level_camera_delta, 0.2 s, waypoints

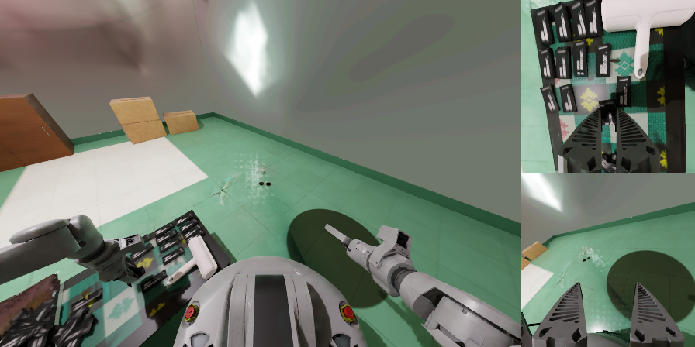R 307 510 302, 2 62 78, 86 39 -33, 119. L -502 666 233, -7 99 8, 63 11 -77, 32. Base. Camera 733, 0 59 81, 100 0 0

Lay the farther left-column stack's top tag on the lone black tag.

R500500500 L521510480499502499495 B500500500
